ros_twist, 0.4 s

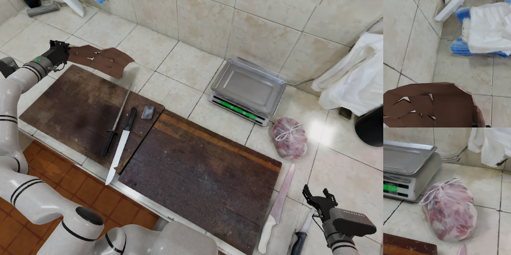R 435 -318 175, 79 22 -57, 28 -96 2, 62. L 451 747 350, 86 36 -36, 32 15 93, 9. Camera 130 24 927, 38 20 -90, 47 -88 0

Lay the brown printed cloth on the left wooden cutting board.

right_twist: {linear: {x: 0.000, y: 0.000, z: 0.000}, angular: {x: 0.00, y: 0.00, z: 0.00}}
right_gripper: {position: 0.062}
left_twist: {linear: {x: -0.136, y: -0.019, z: -0.038}, angular: {x: -0.09, y: 0.24, z: -0.10}}
left_gripper: {position: 0.000}
